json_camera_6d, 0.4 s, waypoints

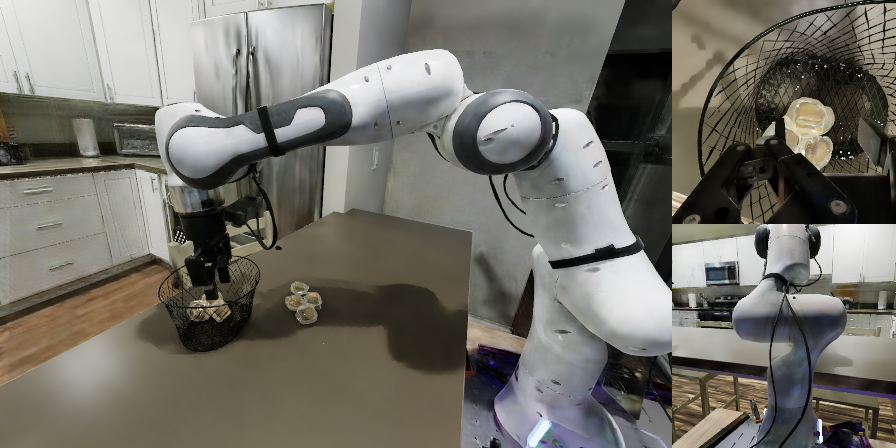R -242 131 566, 7 95 30, 1 30 -95, 62. Camera 408, 7 -94 -34
{"arm": {"position": [-0.242, 0.131, 0.566], "rotation": [0.998, -0.067, -0.012, 0.009, 0.302, -0.953], "gripper": 0.062}}

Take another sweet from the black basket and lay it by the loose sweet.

{"arm": {"position": [-0.242, 0.180, 0.587], "rotation": [0.997, -0.077, 0.001, 0.027, 0.346, -0.938], "gripper": 0.061}}
